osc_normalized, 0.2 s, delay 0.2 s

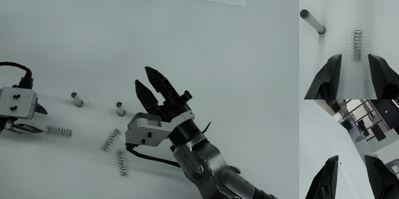R 319 56 164, 73 68 -3, 40 -40 82, 34. L 240 252 56, 3 -59 -81, -100 -4 -1, 33. Camera 104 10 705, 32 5 -95, 17 -99 0

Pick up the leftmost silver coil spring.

[-0.002, -0.001, -0.001, -0.003, -0.003, 0.002, 0.19, -0.006, 0.001, -0.001, 0.006, 0.004, -0.009, 0.15]
